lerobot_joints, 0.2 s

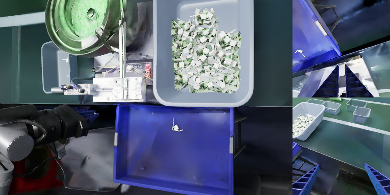R joints 55 -46 -43 -126 -110 47 -146, 231 -410 199, 73 32 -60, 39 -92 -2, 103. L joints 8 56 6 -123 65 83 -86, 264 323 79, 11 -19 -98, 44 89 -12, 15. Camera 301 -201 856, 2 41 -91, 1 -91 -41
{"right_j1.pos": 54.9, "right_j2.pos": -45.8, "right_j3.pos": -42.6, "right_j4.pos": -126.2, "right_j5.pos": -110.3, "right_j6.pos": 47.0, "right_j7.pos": -146.1, "right_grip.pos": 100, "left_j1.pos": 8.5, "left_j2.pos": 56.2, "left_j3.pos": 5.9, "left_j4.pos": -122.9, "left_j5.pos": 64.5, "left_j6.pos": 83.1, "left_j7.pos": -85.6, "left_grip.pos": 14}

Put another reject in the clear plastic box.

{"right_j1.pos": 54.9, "right_j2.pos": -45.8, "right_j3.pos": -42.6, "right_j4.pos": -126.2, "right_j5.pos": -110.3, "right_j6.pos": 47.0, "right_j7.pos": -146.1, "right_grip.pos": 100, "left_j1.pos": 11.6, "left_j2.pos": 58.6, "left_j3.pos": 12.4, "left_j4.pos": -123.1, "left_j5.pos": 68.2, "left_j6.pos": 81.6, "left_j7.pos": -81.3, "left_grip.pos": 0}
